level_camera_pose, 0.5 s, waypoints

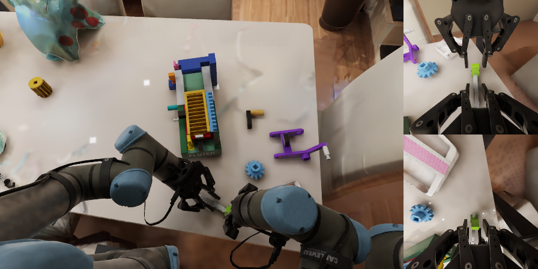R 23 706 131, -27 95 15, -47 0 -88, 42. L -30 733 162, 61 71 -36, -50 0 -87, 34. Camera 758, -7 88 46, 100 8 0
R506677283473595515453500412042 L493683290561571464450500413034

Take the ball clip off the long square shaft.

R506678283473595515453501412042 L494684290561570464450500414034
